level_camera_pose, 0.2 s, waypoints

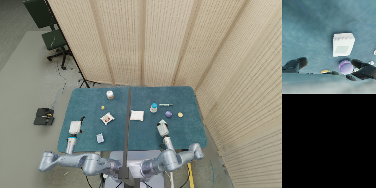R 221 1311 489, 31 86 40, -67 -10 73, 81, tips -17 85 124, -32 153 129, -32 79 85, -47 75 75, -63 69 70. L -463 1184 470, 30 81 51, 12 -56 82, 104, tips 6 68 133, 20 161 134, 27 73 101, 42 71 88, 56 65 74. Camera 1399, 1 84 55, 100 -1 0
R555828372531586540433490573081t500500500i500500500m500500500r500500500l500500500 L384796368530581551512444582104t500500500i500500500m500500500r500500500l500500500

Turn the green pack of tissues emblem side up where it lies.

R552831373537584539432496573081
